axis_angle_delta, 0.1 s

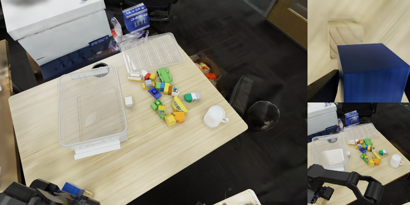R 249 242 138, 26 14 -96, 63 73 28, 54. Camera 152 5 749, 44 -17 -88, -37 -93 0

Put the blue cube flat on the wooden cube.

position: -0.6 0.5 -3.1; rotation: 0.39 0.34 0.86 1.6; gripper: 4.3
